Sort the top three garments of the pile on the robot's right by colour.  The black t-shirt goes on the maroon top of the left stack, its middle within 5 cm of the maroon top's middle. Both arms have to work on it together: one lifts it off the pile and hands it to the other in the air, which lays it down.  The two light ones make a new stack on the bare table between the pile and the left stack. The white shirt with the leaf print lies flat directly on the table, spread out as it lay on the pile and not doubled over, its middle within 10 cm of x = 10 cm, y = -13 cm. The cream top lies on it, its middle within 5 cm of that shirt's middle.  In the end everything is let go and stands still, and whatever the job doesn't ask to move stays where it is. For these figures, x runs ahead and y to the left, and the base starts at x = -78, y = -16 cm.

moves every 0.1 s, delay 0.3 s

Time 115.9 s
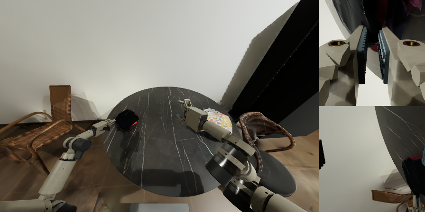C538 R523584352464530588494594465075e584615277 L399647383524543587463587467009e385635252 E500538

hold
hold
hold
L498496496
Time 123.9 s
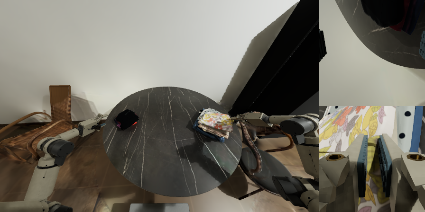C538 R633622366486570570584546470009e644613266 L395628371524543587462587468074e381635251 E500538

hold
R496498501e498500502
R486493505502502503492e493502504
R473485510505504507492e486506506
R461479512507505510492e480509508
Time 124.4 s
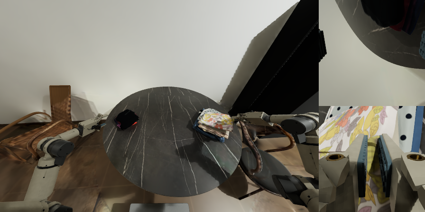C538 R633621366486570570583546470009e644612267 L395628371524543587462587468074e381635251 E500538

R453473512509506514492e475510509
R448467509510506517492e471510509
R446463506510506518492e470509509
R449461502509505519492e470508508
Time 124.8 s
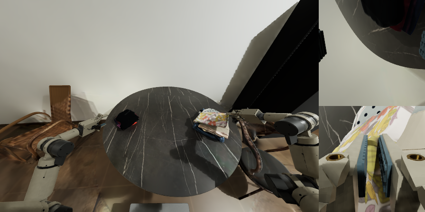C538 R620614370483562577575559469009e637615270 L395628371524543587462587468074e381635251 E500538

R454462499508504519492e472507507
R462466497507503518492e475506504
R472473496506502514492e481505502
R484484497503501508492e489503501
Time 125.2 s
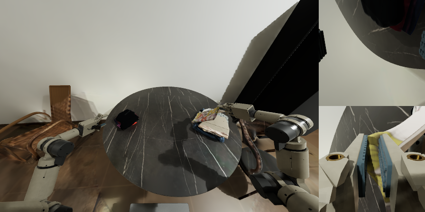C538 R598597372476544586552581473009e625618273 L395628371524543587462587468074e381635251 E500538

R494495498e496501500
hold
hold
hold
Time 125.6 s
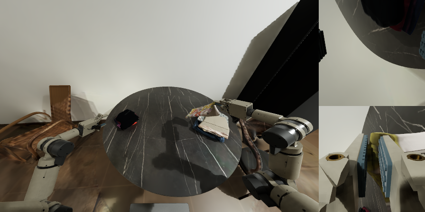C538 R588588371471534589537590477009e618620274 L395628371524543587462587468074e381635251 E500538

hold
R492500502500499500492e497501500
R468502506500496501492e491500502
R437505508501491501492e485499504
